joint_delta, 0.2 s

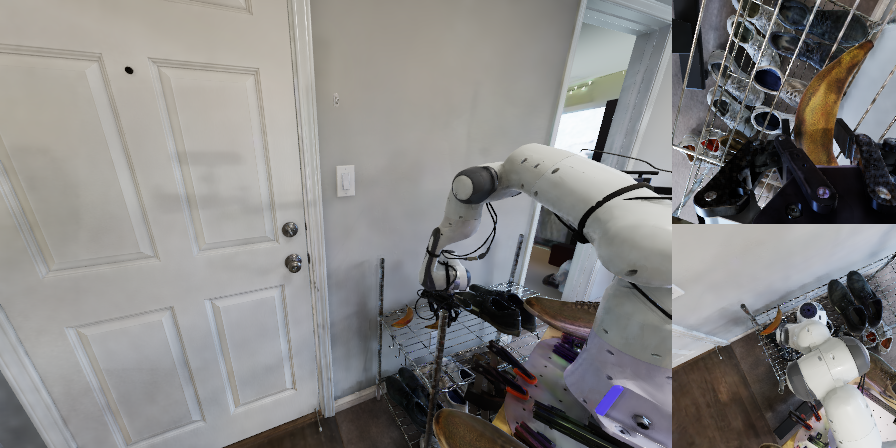R joints -18 63 -5 -112 24 171 42, 450 -229 -196, -6 0 -100, 99 9 -6, 47. Camera 52 611 516, 80 -54 -27, -57 -82 -4

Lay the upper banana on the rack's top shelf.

R500500500500500500500508
